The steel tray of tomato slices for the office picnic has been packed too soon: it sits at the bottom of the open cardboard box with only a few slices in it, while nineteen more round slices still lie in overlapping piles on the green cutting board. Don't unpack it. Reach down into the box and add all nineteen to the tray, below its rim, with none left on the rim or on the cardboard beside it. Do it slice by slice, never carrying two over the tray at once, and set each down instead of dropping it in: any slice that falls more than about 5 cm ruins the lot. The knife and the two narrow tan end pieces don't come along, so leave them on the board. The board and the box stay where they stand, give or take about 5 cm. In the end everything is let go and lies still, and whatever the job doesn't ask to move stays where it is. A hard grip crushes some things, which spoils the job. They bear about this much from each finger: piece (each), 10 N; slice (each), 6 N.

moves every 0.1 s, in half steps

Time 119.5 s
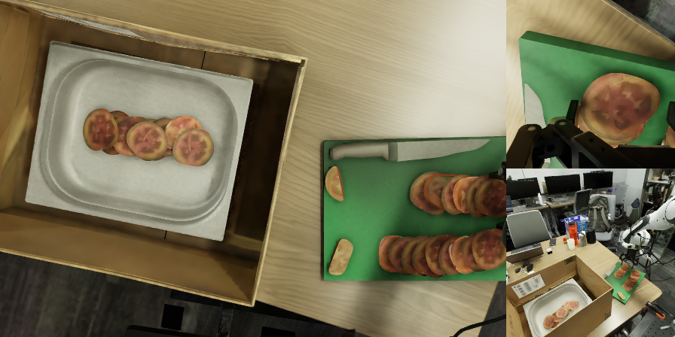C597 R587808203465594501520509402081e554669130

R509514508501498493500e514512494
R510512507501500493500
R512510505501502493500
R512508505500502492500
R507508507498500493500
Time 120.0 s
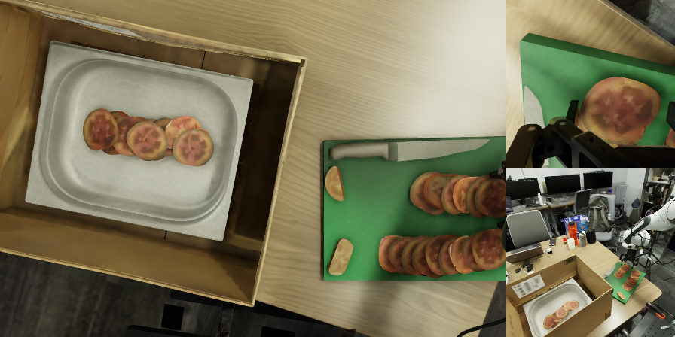C597 R587808203466594501521509403081e556670129

R503508506
R502506504
R503504503
R503502500
hold
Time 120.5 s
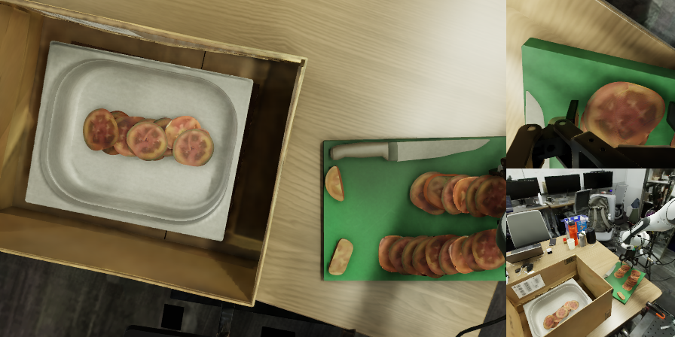C597 R588809204468595501522508403081e556671129

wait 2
R500500497500500500493
R500500497500500500493
R500498497500500500495
R500496497
R501482496e506490481
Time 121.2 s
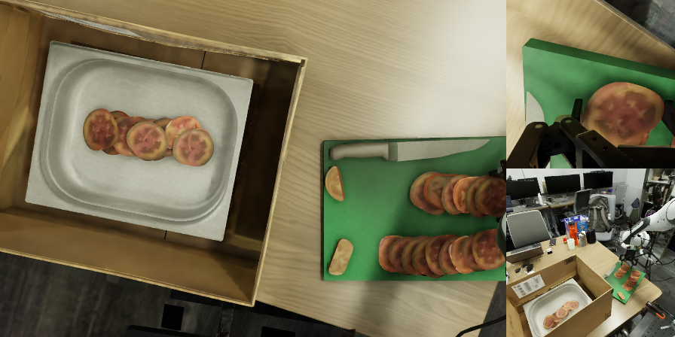C597 R588809204468595501522508403074e556671129

R501466496e504480477
R500452494
R498442490
R495450488
R489460485
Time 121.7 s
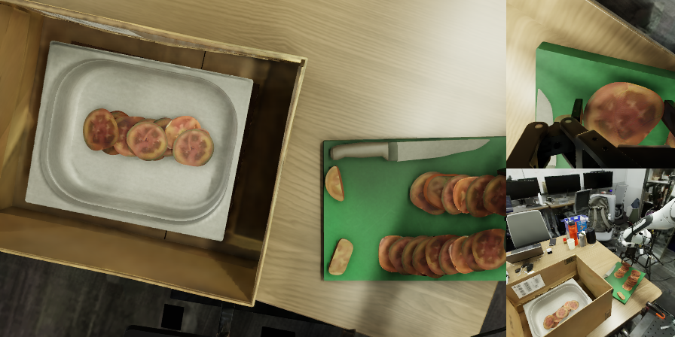C597 R590805206469595503521510403074e557669126

R484472482
R481478480
R481482480
R481480480
R485482484
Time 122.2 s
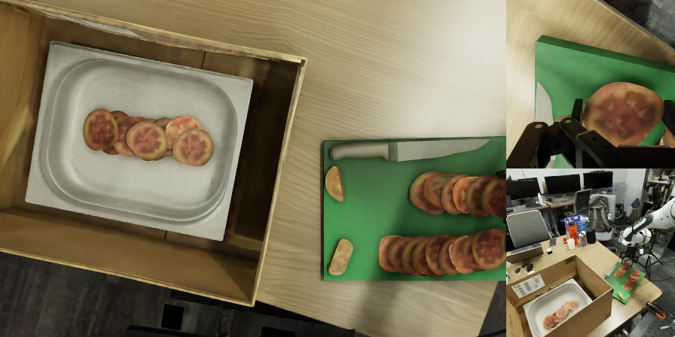C597 R589803204468595502521509403074e556668126

R489484488
R495490493
R498496496
hold
R501504501
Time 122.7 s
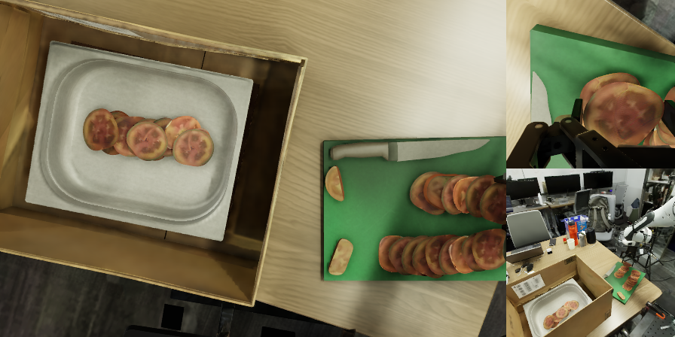C597 R588801203468595500522508403074e555666125

R502504504
R503504506
R503504506
R503504506
R503504506
R503504506
R503504506
R503504506
R503504506
R503504506
R503504506
R502504504
R500504503
hold
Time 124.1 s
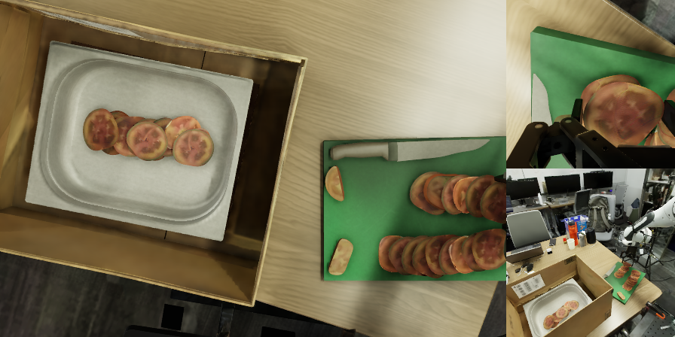C597 R588802203468595501521508403074e555666125

hold
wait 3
R500478500500502497500
R500456500
R497416500497508494500
R493382496494512492500
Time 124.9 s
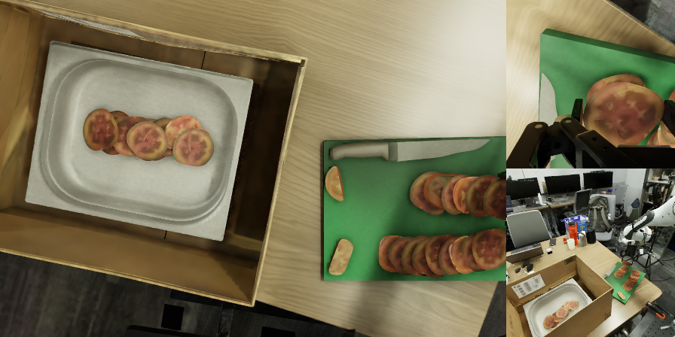C597 R589798205469595502520509402074e554664124

R475344491489524485500
R458322484485532481500
R428316481483542474500
R407320478481546470500
R381336476483546471500
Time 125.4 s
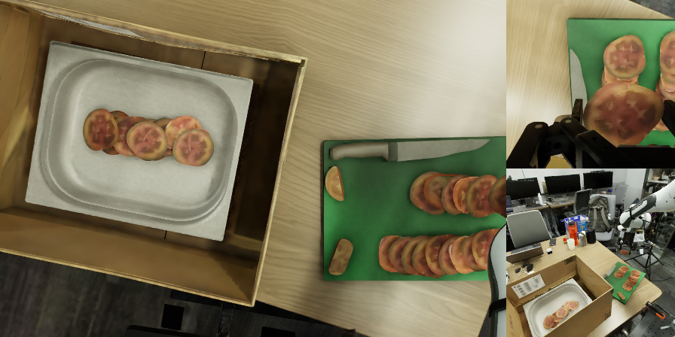C597 R582769210481598502499502400074e539647120

R368352473484542472500
R358376472488532478500
R354392473489524482500
R346414477492516488500
R342428481494510492500
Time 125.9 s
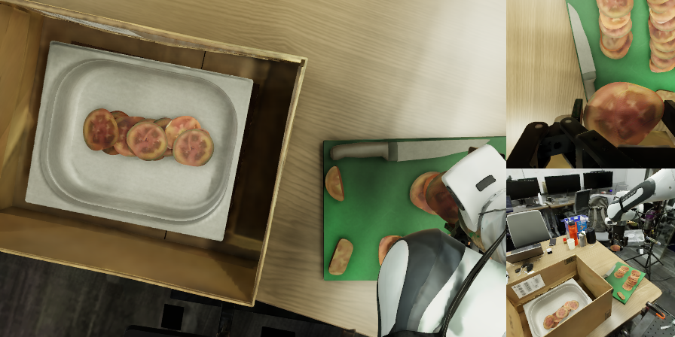C597 R556747214492600499484498401074e519634113

R338442486497506494500
R334452490497506497500
R328462493499506499500
R327468495497506500500
R327478497499506501500
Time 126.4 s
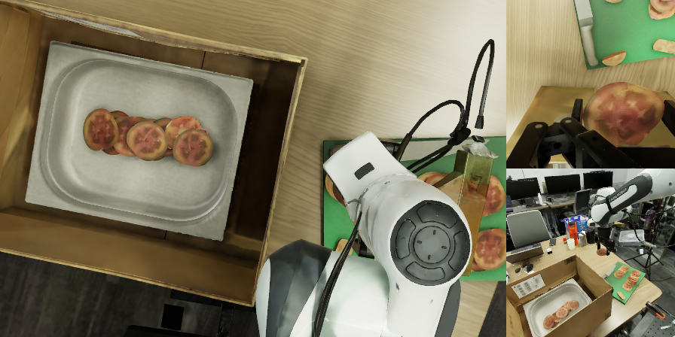C597 R524740217494600498483497401074e507630109

R329482499499506501500
R330488500
R330492503
R330494506
R332498513
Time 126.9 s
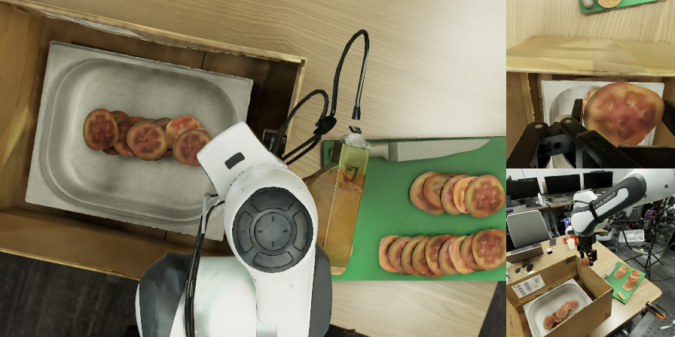C597 R490738220494600498483497402074e502630110

R340518520
R346538528
R377588529
R405628530
R440662527
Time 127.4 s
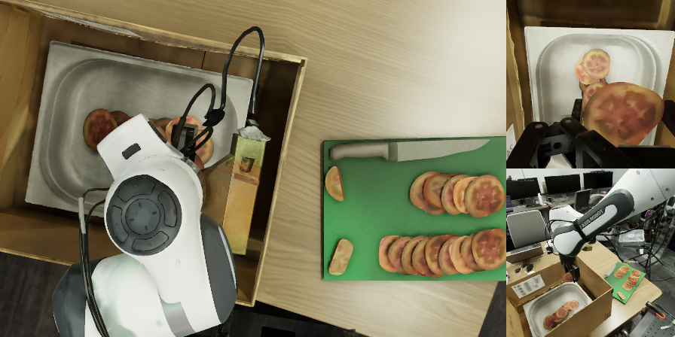C597 R464748222495600498482497402074e501634119

R464682522
R482690516
R493690510
R496678507
R496666504e490576585
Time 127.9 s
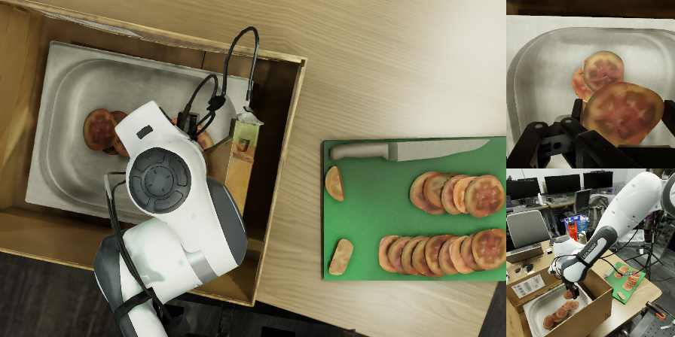C597 R461782223493600497482495402074e506647138

R497636506e484566569
R498612509
R499590513
R502580515
R504554514
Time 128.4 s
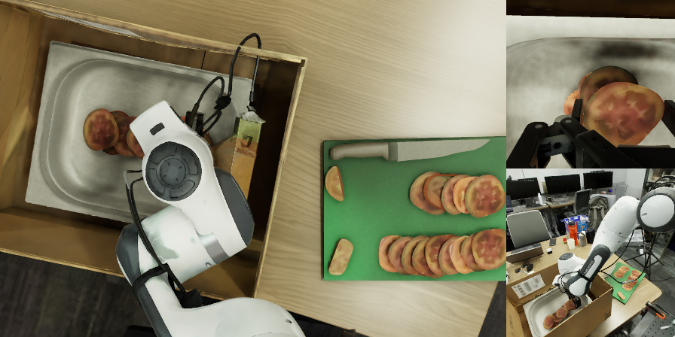C597 R460802222493600496481495402074e505658148

R505532512
R503514511
R505502510
R506500508
R504500504
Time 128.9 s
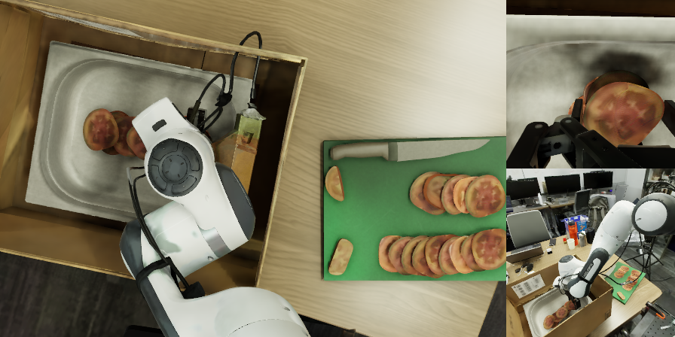C597 R461805224493600497481496402074e504660150

hold
R504498498
R504496498
R503496497
R503496497
R503496497
R503496497
R503496497
R501496496
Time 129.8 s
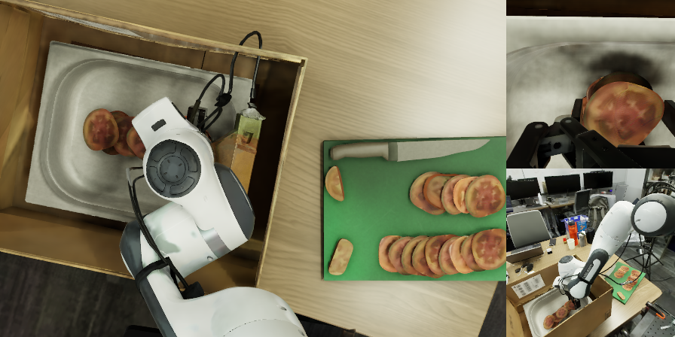C597 R461805224494600498481497402074e504660150

R501498496
R500498494
R500500494
R500500494
hold
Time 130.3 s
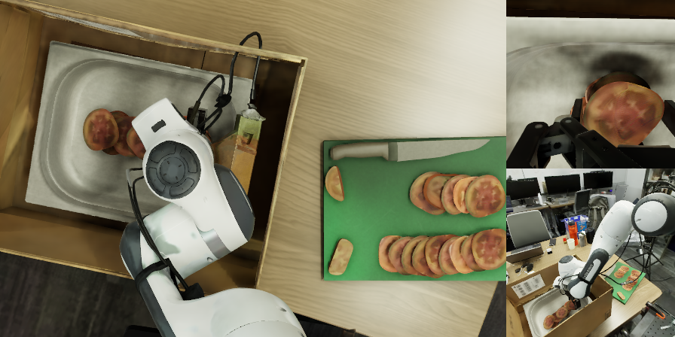C597 R461805224494600498481497402074e503660150

hold
hold
hold
hold
R500500500500500500506
R500498500500500500506
